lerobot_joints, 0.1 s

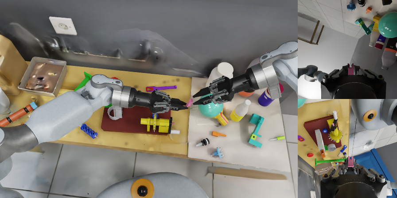R joints 20 4 -63 98 -114 26 69, 396 -237 303, 10 83 -54, -89 32 33, 33. L joints -8 -65 68 -77 95 -2 -55, 395 -202 271, -35 -93 -9, 89 -30 -35, 16. Camera 84 -4 991, 45 -10 -89, -23 -97 0
{"right_j1.pos": 20.2, "right_j2.pos": 4.3, "right_j3.pos": -62.6, "right_j4.pos": 98.4, "right_j5.pos": -114.4, "right_j6.pos": 25.9, "right_j7.pos": 69.1, "right_grip.pos": 32, "left_j1.pos": -8.0, "left_j2.pos": -65.3, "left_j3.pos": 68.0, "left_j4.pos": -77.3, "left_j5.pos": 95.1, "left_j6.pos": -2.3, "left_j7.pos": -55.5, "left_grip.pos": 16}

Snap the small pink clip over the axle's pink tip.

{"right_j1.pos": 19.8, "right_j2.pos": 4.6, "right_j3.pos": -62.9, "right_j4.pos": 98.7, "right_j5.pos": -114.2, "right_j6.pos": 25.6, "right_j7.pos": 68.5, "right_grip.pos": 33, "left_j1.pos": -8.0, "left_j2.pos": -65.3, "left_j3.pos": 68.0, "left_j4.pos": -77.3, "left_j5.pos": 95.1, "left_j6.pos": -2.3, "left_j7.pos": -55.5, "left_grip.pos": 0}
